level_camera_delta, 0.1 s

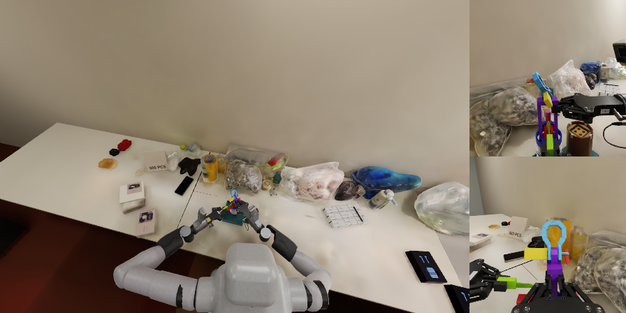R 35 1039 520, -62 1 79, 79 -1 62, 10. L -45 1064 479, 78 10 62, 62 0 -78, 10. Camera 1269, 2 76 65, 100 -2 0

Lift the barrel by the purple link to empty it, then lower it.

R500488500501500501490 L500500500500500500490
